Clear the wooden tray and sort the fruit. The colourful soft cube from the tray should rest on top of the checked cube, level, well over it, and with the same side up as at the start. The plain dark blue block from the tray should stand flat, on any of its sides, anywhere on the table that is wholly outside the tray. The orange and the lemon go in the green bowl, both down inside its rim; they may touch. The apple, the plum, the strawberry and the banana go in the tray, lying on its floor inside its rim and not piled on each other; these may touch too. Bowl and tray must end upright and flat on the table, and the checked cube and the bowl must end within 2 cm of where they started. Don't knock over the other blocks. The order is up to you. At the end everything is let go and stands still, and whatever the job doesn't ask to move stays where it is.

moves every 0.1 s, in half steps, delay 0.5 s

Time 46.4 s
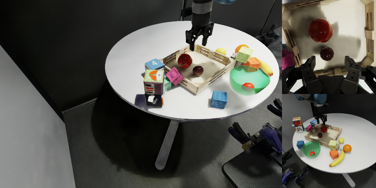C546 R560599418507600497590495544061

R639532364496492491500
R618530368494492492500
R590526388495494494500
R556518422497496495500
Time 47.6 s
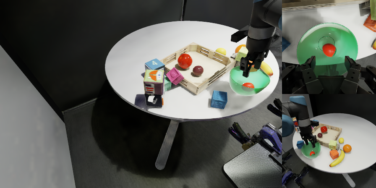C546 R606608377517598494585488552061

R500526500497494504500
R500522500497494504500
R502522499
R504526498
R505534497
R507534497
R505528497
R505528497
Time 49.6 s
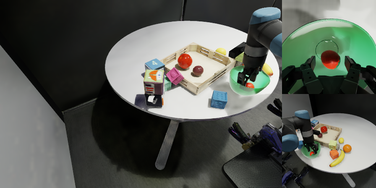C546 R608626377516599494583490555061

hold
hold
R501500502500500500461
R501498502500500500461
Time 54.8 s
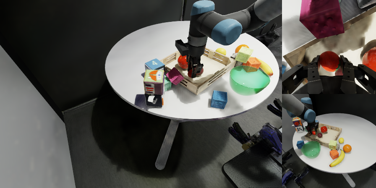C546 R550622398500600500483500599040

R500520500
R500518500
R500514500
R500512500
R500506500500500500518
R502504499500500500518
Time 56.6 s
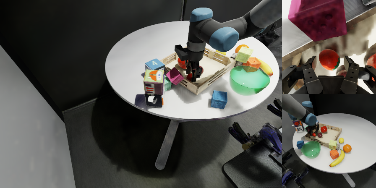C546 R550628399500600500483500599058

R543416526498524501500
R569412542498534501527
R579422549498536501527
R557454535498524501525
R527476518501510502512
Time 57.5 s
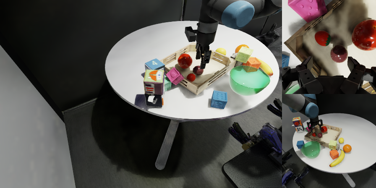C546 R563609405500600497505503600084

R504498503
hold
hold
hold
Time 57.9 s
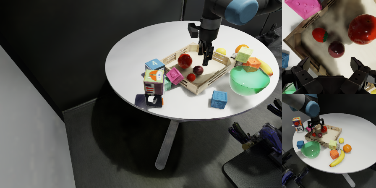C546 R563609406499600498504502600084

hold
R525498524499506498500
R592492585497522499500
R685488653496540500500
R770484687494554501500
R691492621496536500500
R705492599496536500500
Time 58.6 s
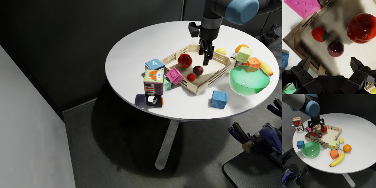C546 R564609407499600498505502600084

R707494580496534500500
R714494577496534500500
R601502529497516499500
R525506506
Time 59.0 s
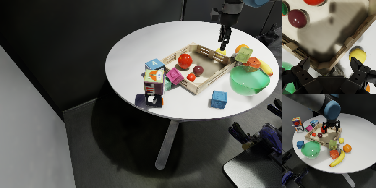C546 R603605435498600496532504595084

R500506500
R497506499
R497506499
R497504499
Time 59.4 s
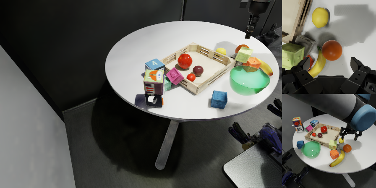C546 R633604446498600495548506587084

hold
hold
hold
R497512499
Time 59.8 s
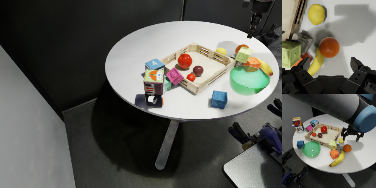C546 R633604446498600494548506587084

R496524497
R496522497
R496522497
R496526497
R496534497
R496536495
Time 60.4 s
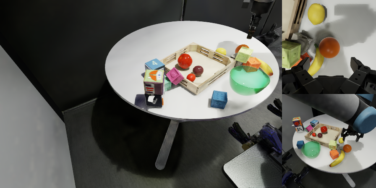C546 R633606446498600494549506587084

R496536495
R496530495
R496528495
R496530495
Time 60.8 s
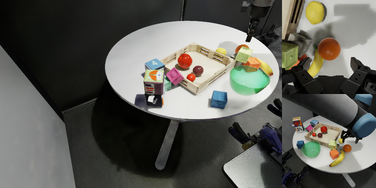C546 R633610446498600494549506587084

R496536495
R496536495
R496536495
R496528495
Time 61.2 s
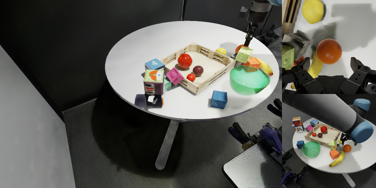C546 R633616445498600494549506587084

R496526495
R496522495
R496522495
R496520495
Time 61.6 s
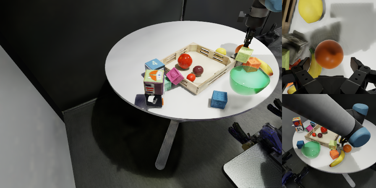C546 R633622445498600494549506587084

R496516495
R496514497
R495508498
R495504498
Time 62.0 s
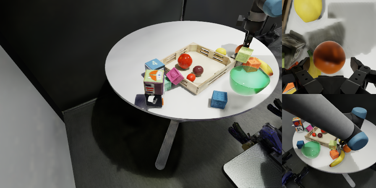C546 R633626445498600494549506587084

R496500497498500501466
R497498499498500501466
R497496499500500500460
R498498501500500500460
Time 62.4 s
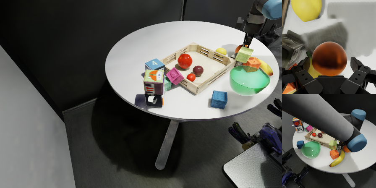C546 R633628445498600494549506587084

R497496499500500500460
R498496501502500499460
R497496499502500499460
hold
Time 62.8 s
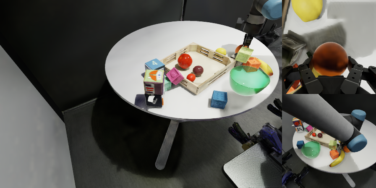C546 R633628444498600493549507587065

R497496499
R498496501
R498496501
R498482501
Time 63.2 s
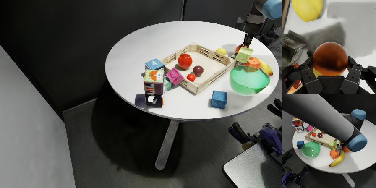C546 R633628444498600494549507587064

R499468503
R500424504
R502390508
R493370490504496503490
R484376472505494506490
R469394440509490509490
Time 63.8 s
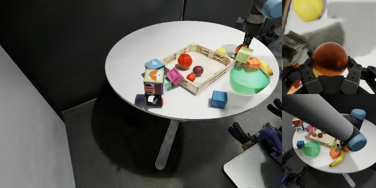C546 R633625444498600494549507587064

R462410421510490511490
R458422407511488513490
R458424407511488513490
R457426405512490512490
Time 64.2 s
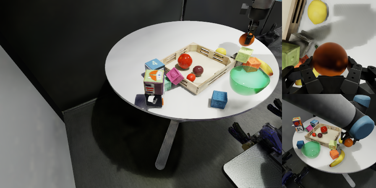C546 R630603441496600495546506588064

R459426405511490510490
R476452441508494507490
R493480477
R505500502
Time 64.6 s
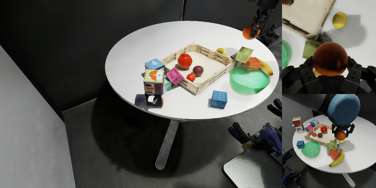C546 R623590426489599500540504592064

R505502502
R505502502
R505500502
R504500500
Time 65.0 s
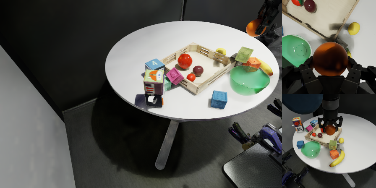C546 R617581414484599505535501594064

hold
hold
hold
hold
R497510493
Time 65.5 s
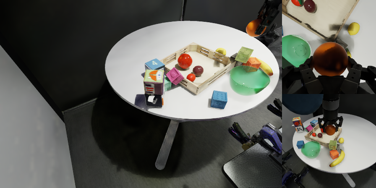C546 R618581414484599505535501594064

R486534471
R471566441
R456590408503498501490
R447600386
R446596373
R450584373501498502490
R458564389
R471540425
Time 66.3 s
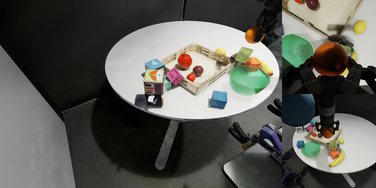C546 R614591405484599505536501593064

R484516466
R491502491
R493498499
R493498499
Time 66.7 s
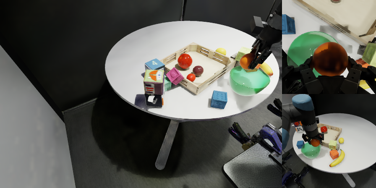C546 R606607383483598506535501594064

R495498498
R495498498
hold
hold
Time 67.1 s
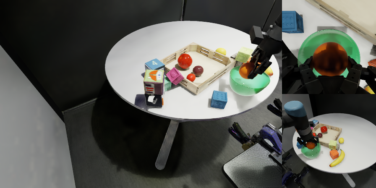C546 R604610379483598506535501594064

hold
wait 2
R498512501
R496524502
R494534501
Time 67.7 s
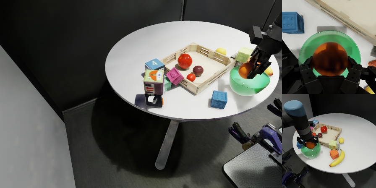C546 R604609379483598506534501594064

R494534501
R494534501
R494536501
R495536498
R495536498
R495532498
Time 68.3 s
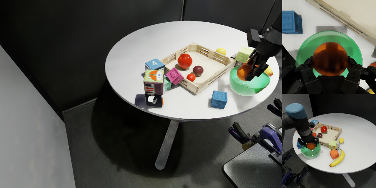C546 R603614379483598506534500594064

R495528498
R496524497
R496522497
R496518497
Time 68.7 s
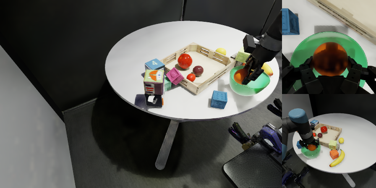C546 R602620380483598506534500594064

R498514496
R498508496500498500514
R501506497500498500513
R501504497500500500513
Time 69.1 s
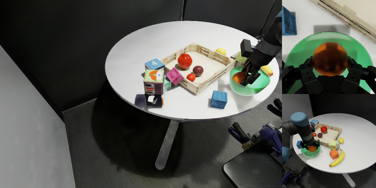C546 R601624380483598506534500594064

R501504497500500500507
R501504497
hold
hold
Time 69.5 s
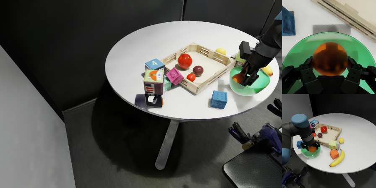C546 R601625380483598506534500594070

hold
hold
hold
hold
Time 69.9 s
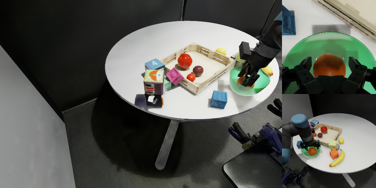C546 R601625380483598506534500594077

R504484498
R506468499
R514428498
R521402499
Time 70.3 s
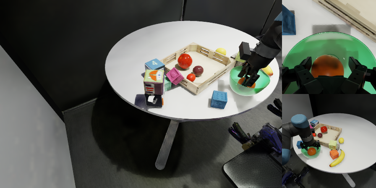C546 R601625380483598506534500594077

R541388511500516500500
R554394525501530497500
R574410542501542497472
R580420550504542498472
R556454538502528499475
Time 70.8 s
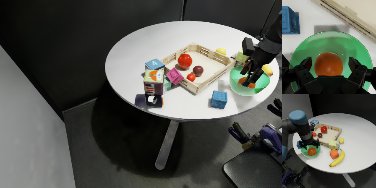C546 R603615378483598506533500594077

R526478516502512499491
R504496503
R502494504
R501494502
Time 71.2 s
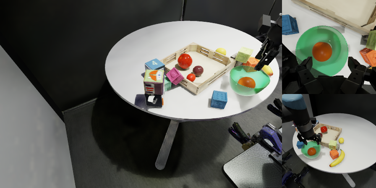C546 R614599384485599509553500585059

R501496502
hold
hold
hold
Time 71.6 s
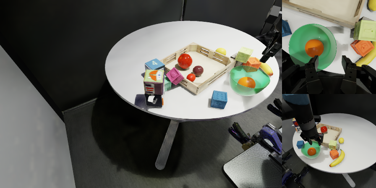C546 R617597386486599510557500582049

R508504507500506500500
R526520521503520501500
R550542540503542501500
R572562552505560502500
R589576555504574503500
R598582551506578504500
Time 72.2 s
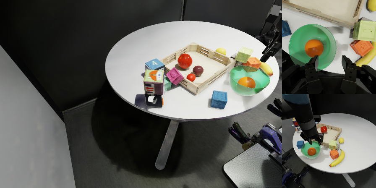C546 R618597387487598511559499580049

R598584542507578505500
R588576531507570505500
R571562519505556506500
R546540509503536505500
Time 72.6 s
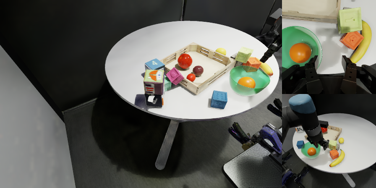C546 R631607396491598519585498552049

R521520503501516502500
R505508497
hold
hold
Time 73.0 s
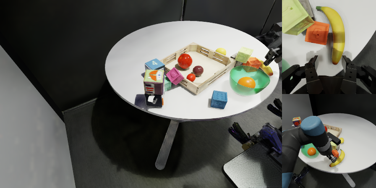C546 R645619402497597525599499516049

hold
R500512504503498501500
R500524509505496502500
R502520508
